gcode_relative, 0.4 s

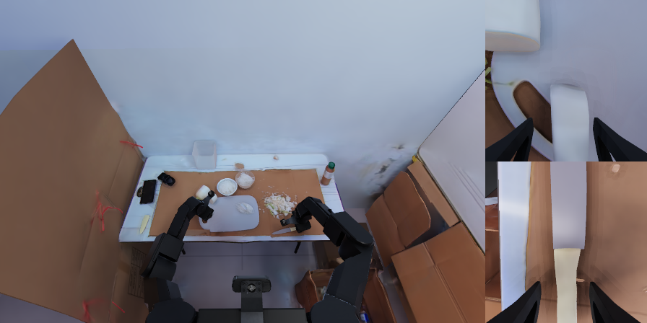R 502 -260 16, 0 0 -100, 98 20 0, 42. L 575 215 38, 27 -21 -94, -61 -79 0, 54. Camera -74 16 1183, 66 1 -75, 0 -100 -1

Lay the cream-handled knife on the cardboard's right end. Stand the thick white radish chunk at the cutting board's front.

T1 G91 G1 X0.1 Y0.4 Z0.8 A0.0 B0.0 C0.0 S44.1
T2 G91 G1 X0.1 Y0.2 Z0.5 A0.0 B0.0 C0.0 S54.9
